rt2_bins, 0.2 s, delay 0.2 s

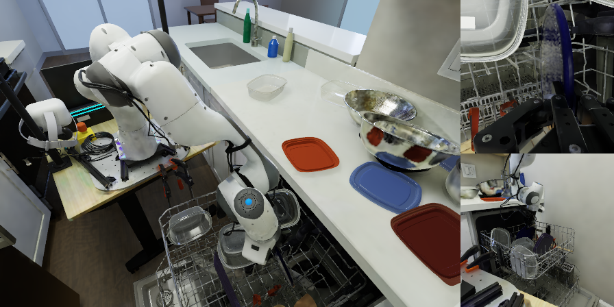R 672 150 -205, 10 34 -94, 35 87 35, 11. Camera 833 -186 517, -57 49 -66, 65 76 0

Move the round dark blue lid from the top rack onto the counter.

0 128 128 128 128 128 128 255
